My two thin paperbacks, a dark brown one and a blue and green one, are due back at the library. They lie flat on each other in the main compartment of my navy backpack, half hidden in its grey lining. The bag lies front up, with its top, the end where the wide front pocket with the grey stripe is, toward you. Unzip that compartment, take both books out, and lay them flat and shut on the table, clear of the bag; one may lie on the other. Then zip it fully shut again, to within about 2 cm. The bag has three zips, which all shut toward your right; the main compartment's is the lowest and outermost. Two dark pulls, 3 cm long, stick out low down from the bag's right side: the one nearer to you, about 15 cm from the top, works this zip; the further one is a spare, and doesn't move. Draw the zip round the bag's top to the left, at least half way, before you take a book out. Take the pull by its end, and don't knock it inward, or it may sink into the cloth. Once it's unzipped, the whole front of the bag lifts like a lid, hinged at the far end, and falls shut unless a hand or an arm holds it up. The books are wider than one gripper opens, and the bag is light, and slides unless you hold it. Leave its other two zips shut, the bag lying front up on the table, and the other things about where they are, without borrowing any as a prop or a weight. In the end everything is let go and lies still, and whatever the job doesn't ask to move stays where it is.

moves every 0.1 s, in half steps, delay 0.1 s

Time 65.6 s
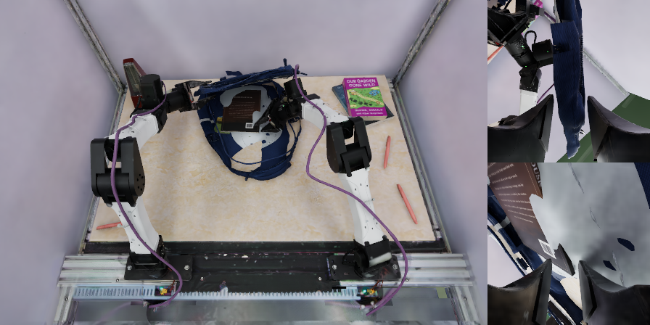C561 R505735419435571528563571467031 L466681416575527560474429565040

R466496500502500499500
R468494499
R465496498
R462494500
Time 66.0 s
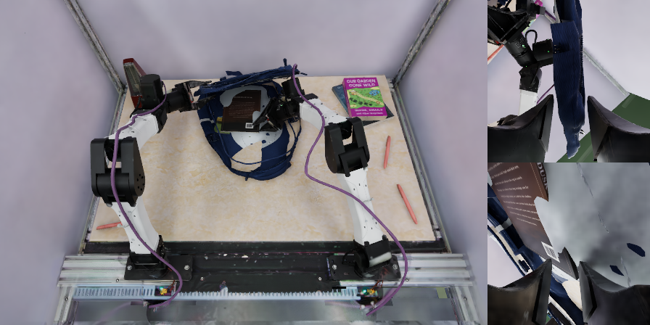C561 R504735419435571528563571467031 L466681416575527560474429565040

R461494498502502499500
R457494500
R500500500500500500500
hold
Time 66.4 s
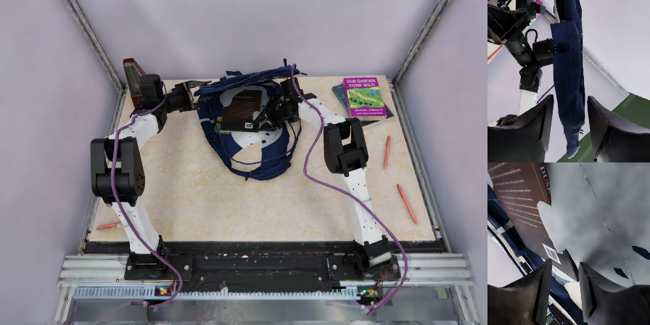C561 R503735420436571528563570466031 L466681416575527560474429565040

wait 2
R492500497
R486500498
R483500498
R478498498
R472498499
R470498498500500500500
R465498498
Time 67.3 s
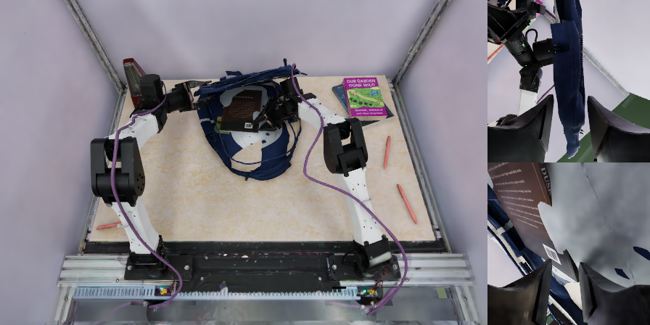C561 R503735420436571528563570466031 L466681416575527560474429565040

R461498498
R458498497
R453498497
R450498495
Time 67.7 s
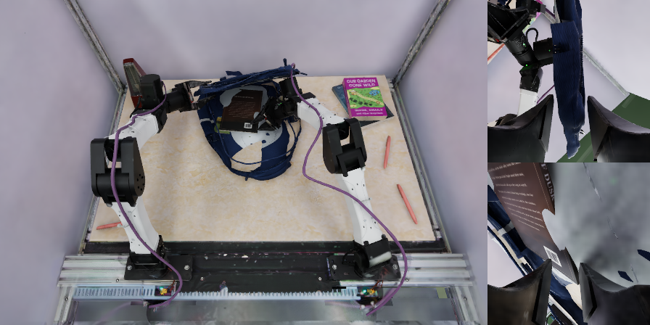C561 R502735420436571528563570466031 L466681416575527560474429565040

R450498495
R449498493502502499500
R500500500500500500500
R500500500
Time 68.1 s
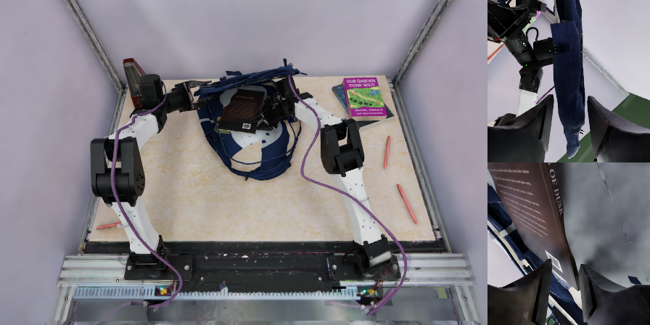C561 R500735421436571529563570466031 L466681416575527560474429565040

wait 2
R493500499
R486500503502500499500
R481498503
R476496501502502499500
R471490501
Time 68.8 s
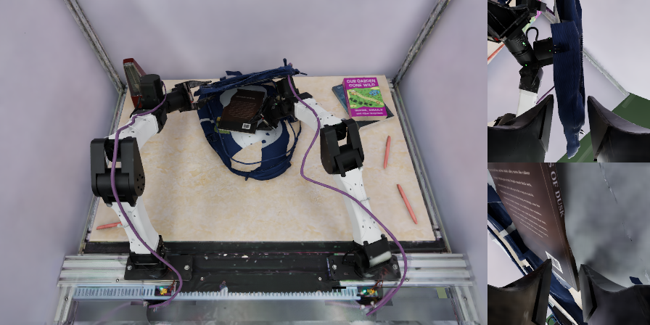C561 R500735421436571528563570466031 L466681416575527560474429565040

R468486499
R465482498
R461478495
R457474491
R455470487
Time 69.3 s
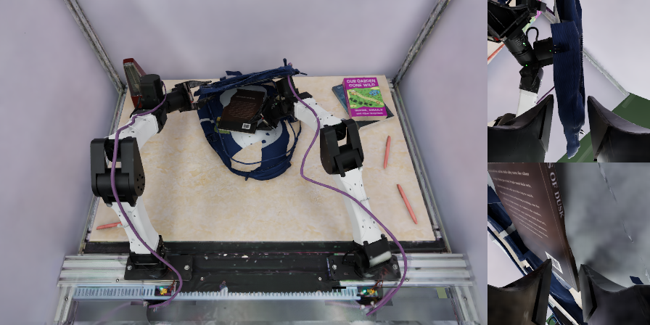C561 R499735421436572529563570465031 L466681416575527560474429565040

R455466483
R455464478
R459464474
R462464470
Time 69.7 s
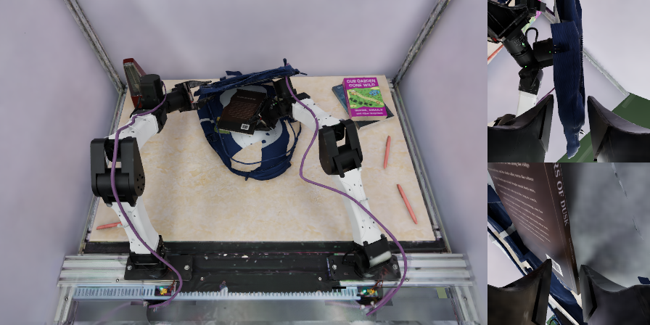C561 R498735420437572529563569465031 L466681416575527560474429565040

R464462465
R467462463
R469462462
R472462463
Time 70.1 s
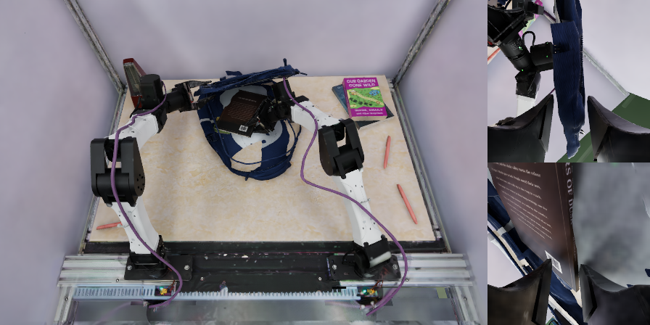C561 R497735417438572530563569465031 L466681416575527560474429565040

R474462471
R475462470
R475462470
R477462469
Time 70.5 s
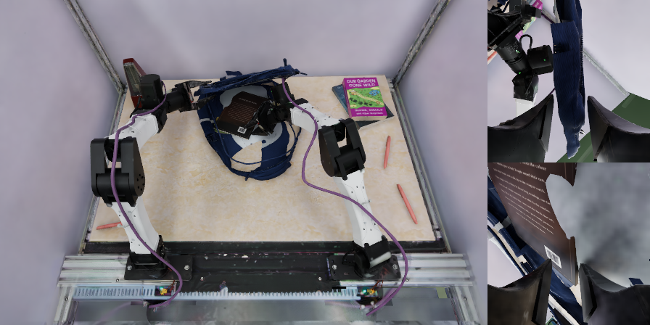C561 R496735415438572531563569465031 L466681416575527560474429565040

R476462467
R479462468
R479462473
R481462476
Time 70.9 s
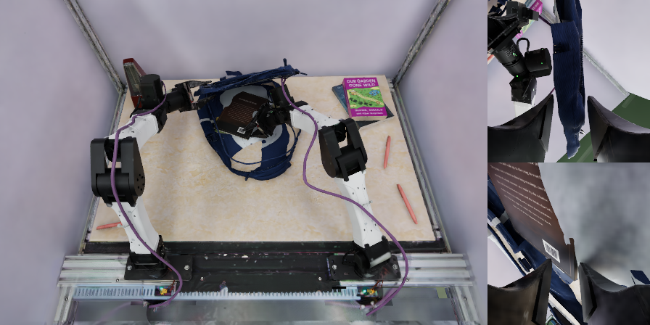C561 R495735412437572530563569465031 L466681416575527560474429565040

R480462483
R481462485
R481462485
R481462485
R482462487
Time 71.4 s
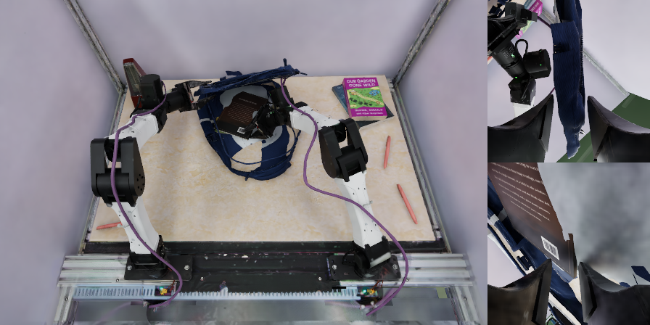C561 R495735411438572530563569465031 L466681416575527560474429565040

R485462492
R493464504505500504500
R498464514507502505500
R502464521510502506500
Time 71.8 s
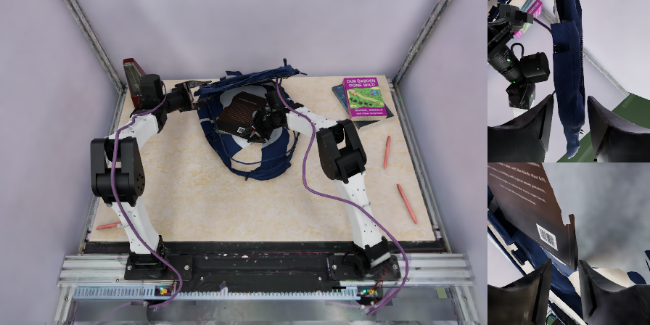C561 R493735407439575526566566464031 L466681416575527560474429565040

R501466524510502506500
R501470524510502506500
R499476521510502506500
R497478520507502505500
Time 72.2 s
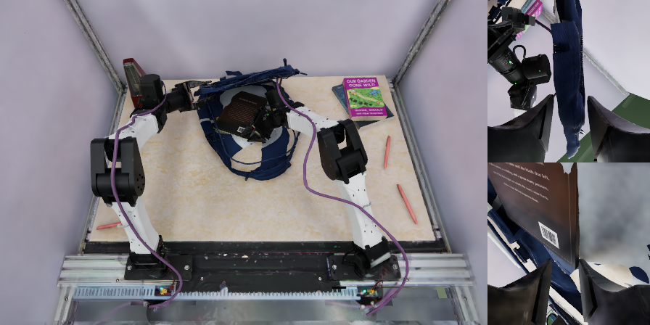C561 R493733407439574527565567464031 L466681416575527560474429565040

R496478518507502505500
R494484514507500505500
R493486513506500503500
R492488511506500503500
